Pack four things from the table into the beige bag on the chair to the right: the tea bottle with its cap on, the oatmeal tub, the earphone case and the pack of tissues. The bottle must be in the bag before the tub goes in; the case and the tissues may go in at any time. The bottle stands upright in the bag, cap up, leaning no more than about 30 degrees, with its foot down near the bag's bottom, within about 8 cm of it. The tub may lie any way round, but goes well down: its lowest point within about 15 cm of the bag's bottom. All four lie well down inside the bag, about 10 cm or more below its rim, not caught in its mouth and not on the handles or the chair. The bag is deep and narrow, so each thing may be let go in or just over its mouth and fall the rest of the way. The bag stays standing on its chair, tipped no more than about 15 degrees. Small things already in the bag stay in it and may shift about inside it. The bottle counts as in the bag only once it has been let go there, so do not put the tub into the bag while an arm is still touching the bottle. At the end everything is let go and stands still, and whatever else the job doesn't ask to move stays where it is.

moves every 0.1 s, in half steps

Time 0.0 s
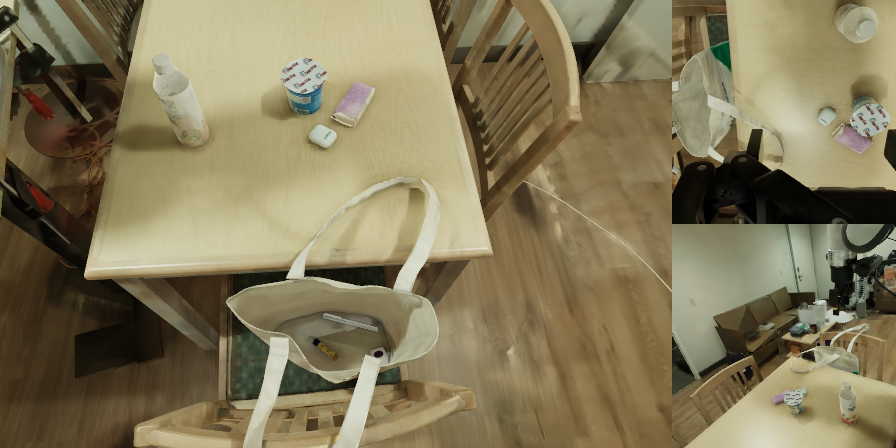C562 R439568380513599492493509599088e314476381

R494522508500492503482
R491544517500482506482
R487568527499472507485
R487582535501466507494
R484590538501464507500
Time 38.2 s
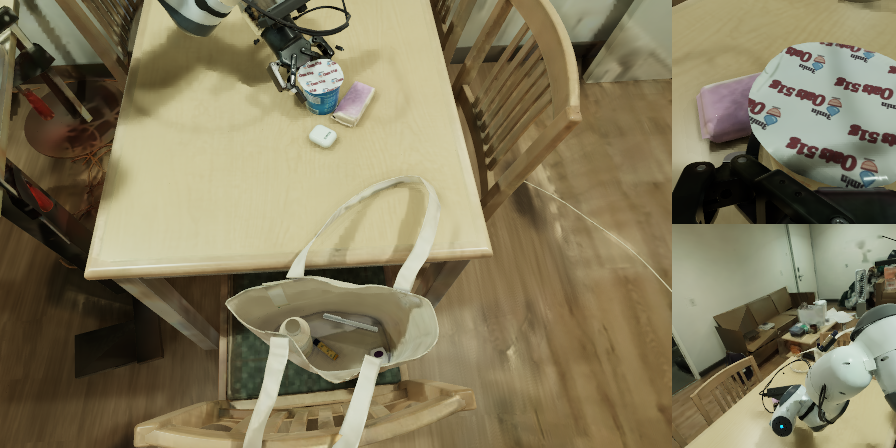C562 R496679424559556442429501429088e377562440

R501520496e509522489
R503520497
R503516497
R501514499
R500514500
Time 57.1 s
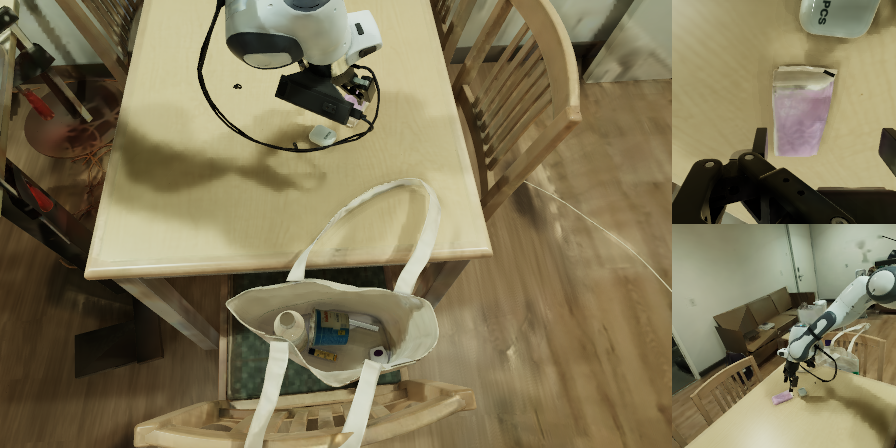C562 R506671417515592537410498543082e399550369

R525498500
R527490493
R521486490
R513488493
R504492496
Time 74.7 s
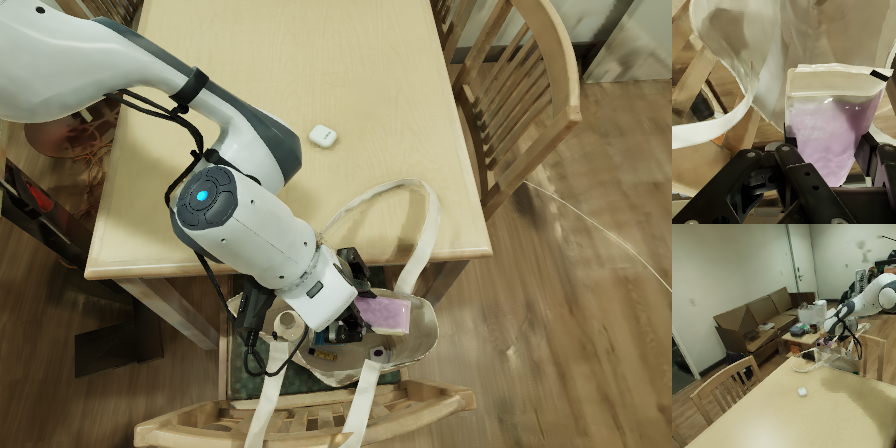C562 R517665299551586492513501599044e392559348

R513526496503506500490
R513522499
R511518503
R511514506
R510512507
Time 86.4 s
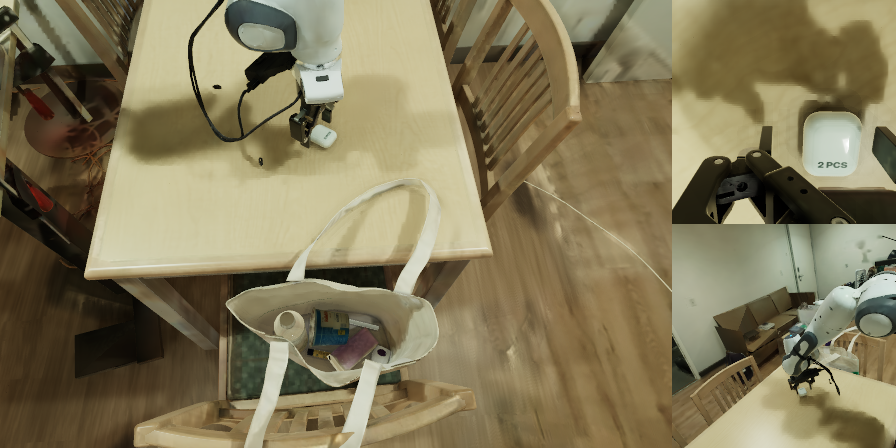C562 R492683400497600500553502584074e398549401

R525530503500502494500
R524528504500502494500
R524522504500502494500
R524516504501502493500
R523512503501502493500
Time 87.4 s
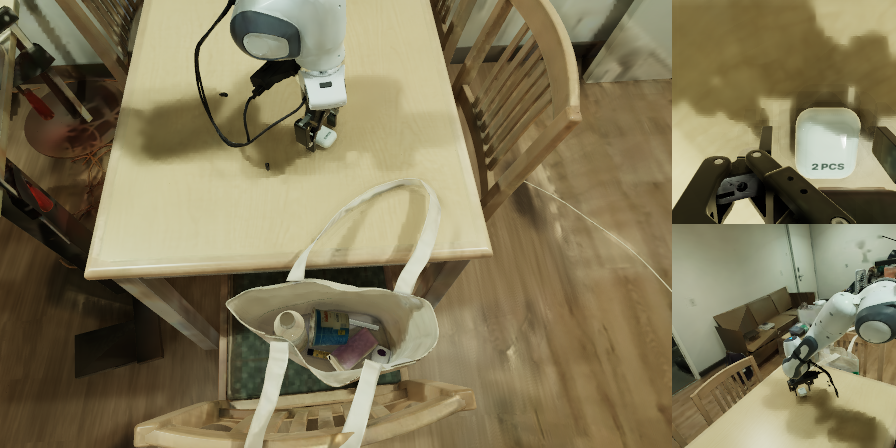C562 R495687401499600500554501584074e398554401

R503504500
hold
R500496500
R499496499
R499496499
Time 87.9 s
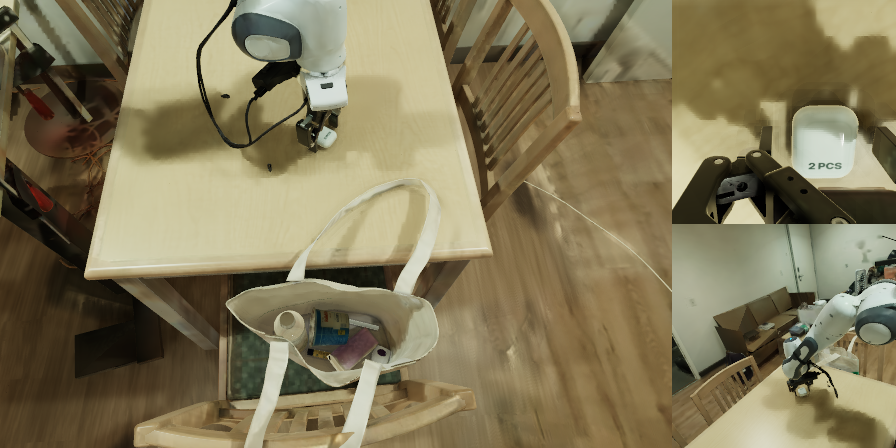C562 R496688401500600500554500584074e398555401

R496498499
R496498499
R496498499
R496498499
R496498499
R496498499500500500460
R496498499500500500460
R496498499500500500460
R496498499500500500460
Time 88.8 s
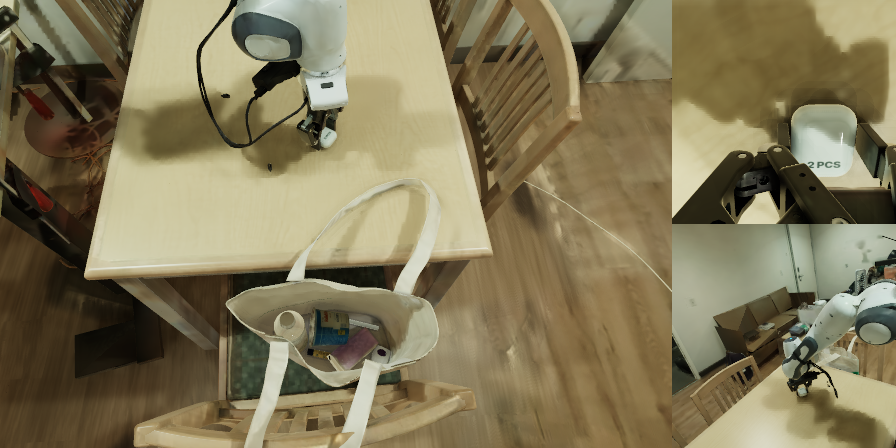C562 R496687401500600500554500584049e398555401

R494498497499500501460
R493502496500500503460
R493502496500500503460
R493502496500500503460
R493502496
R493502496
R492502497
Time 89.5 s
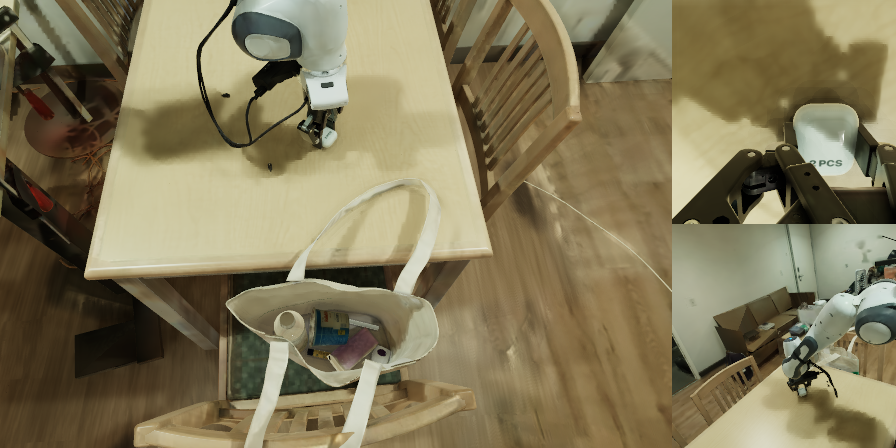C562 R496687401500600500555500584044e398554401

R493502499
R494488500
R494474500
R497446497
R501418496
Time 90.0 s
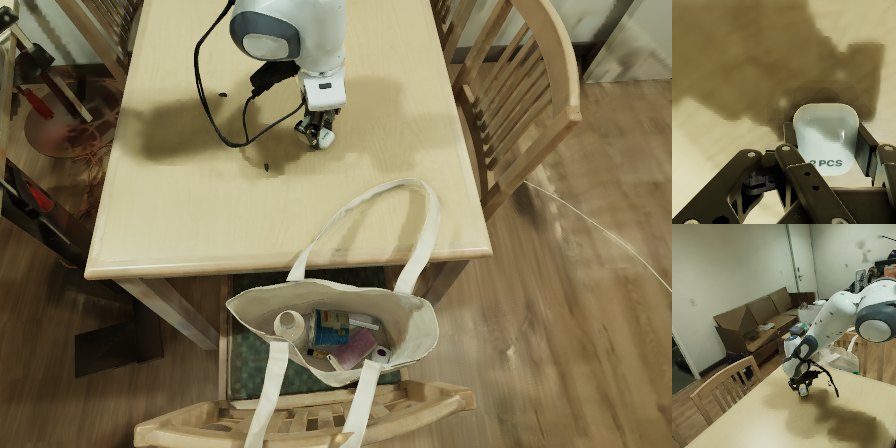C562 R495686400499600500555501583044e398552400

R507390490
R507372484
R504376482
R501386479
R499420484
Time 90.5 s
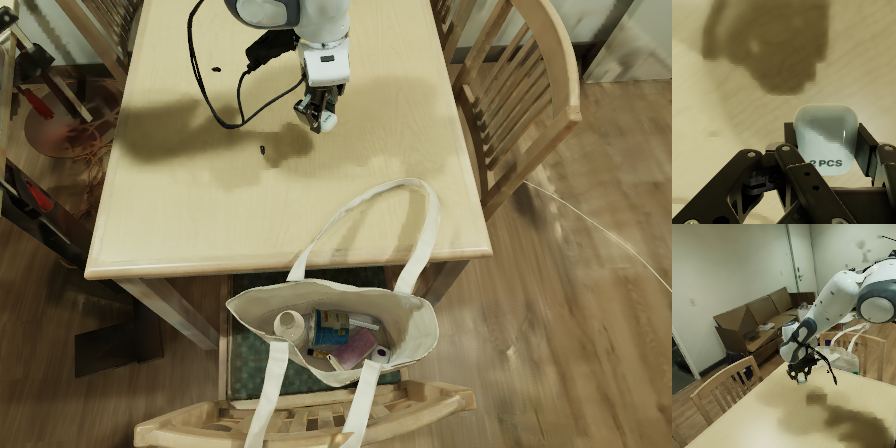C562 R496668397499600500556501583044e396540400

R499450493499494499490
R501474499499494499490
R504484501497494497490
R508486503499494496490
R511482506499494496490
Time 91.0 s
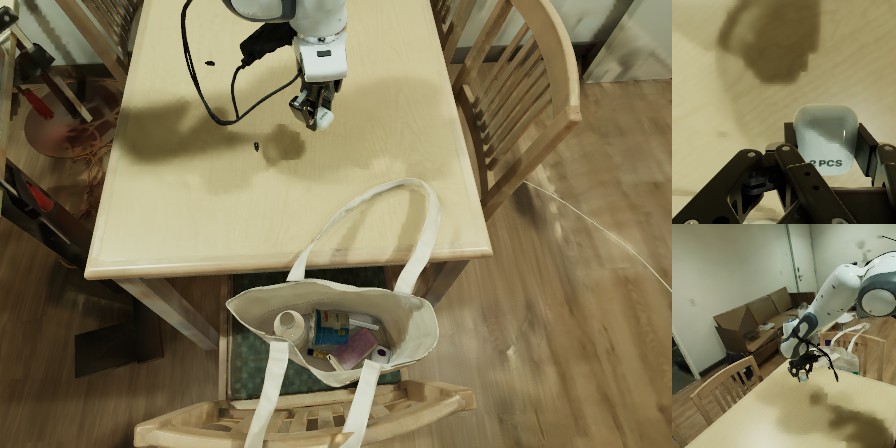C562 R494666395498600500556501583044e395536399

R514482506499494496490
R511484506
R507492501
R504498499
R500504497
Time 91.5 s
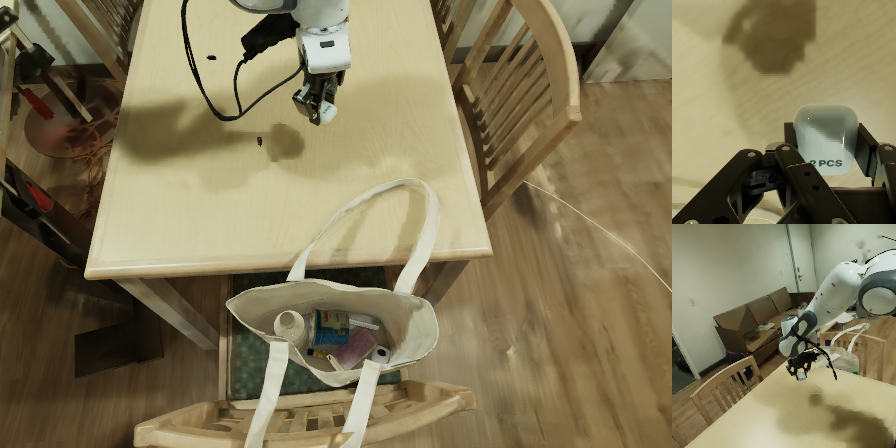C562 R496663396499600500554501584044e395535400

R500504497
R501504499
R501504499
R503502500
hold
hold
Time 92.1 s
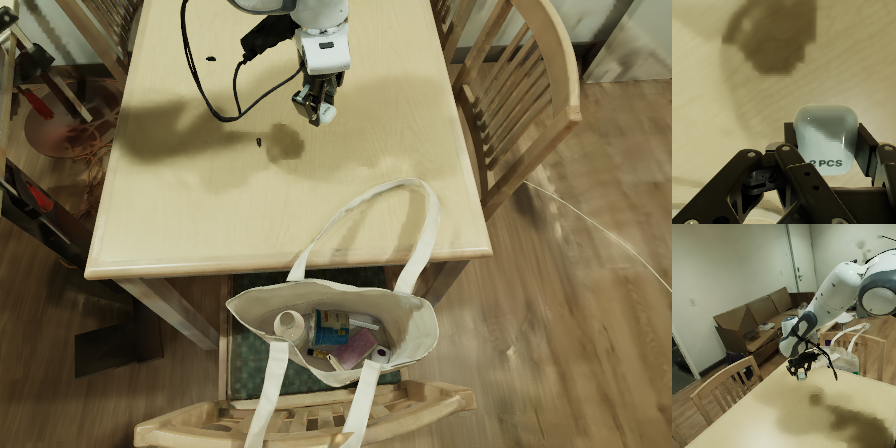C562 R496663396499600500554501584044e395535400

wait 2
R507500476499498496490
R513498451497496492490
R516496425497492489490
R517494412497490489490
R517492407499490490490
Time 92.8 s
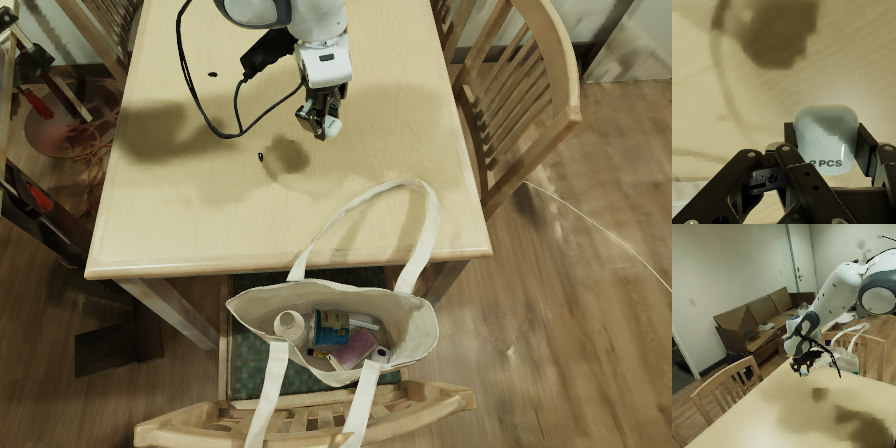C562 R499663386506600496551500586044e395535397

R517488407499490490490
R517488410499490487490
R517486412499490487490
R516488417499490487490
R516486419500490489490
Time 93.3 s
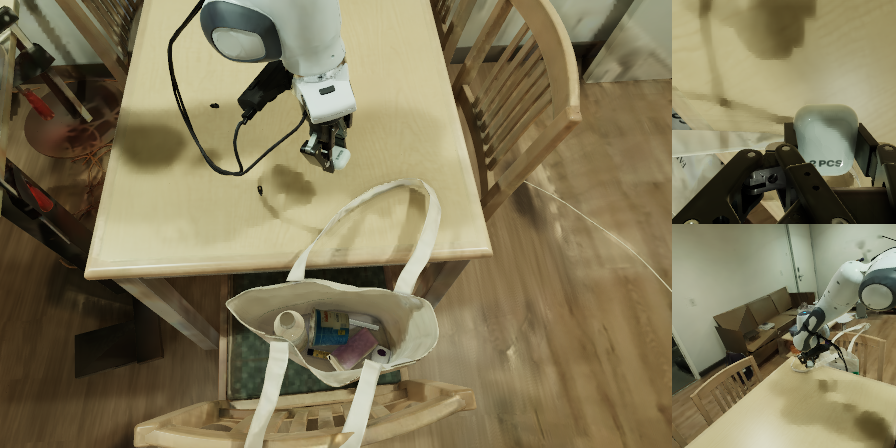C562 R503662367514599493545500589044e396535390

R516488419500490489490
R517488421500490489490
R518490419501488487490
R520492421501488487490
R521494419500488486490
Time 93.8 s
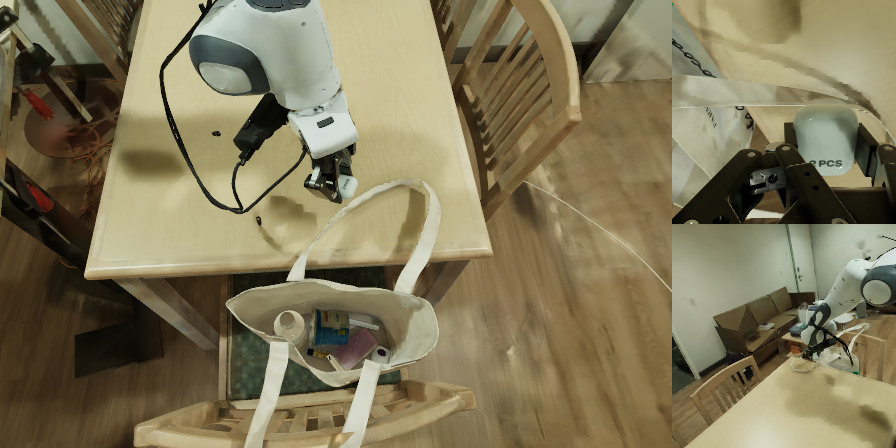C562 R506660350522597491539499592044e397535382

R523496418500490486490
R524498417500490486490
R527502417500490486490
R531504415500490486490
R537506412499488484490
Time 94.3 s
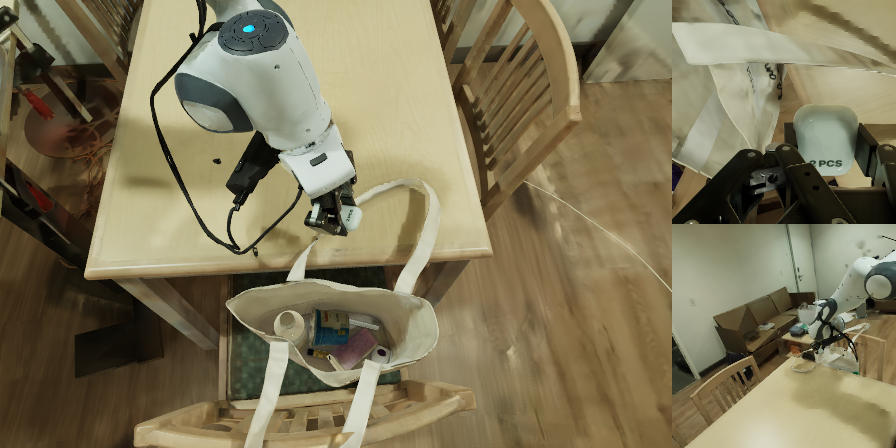C562 R508659334530595490532499595044e396536373

R541508411499488484490
R543510407499490484490
R544510405500490483490
R544510405499490482490
R545514404499490482490
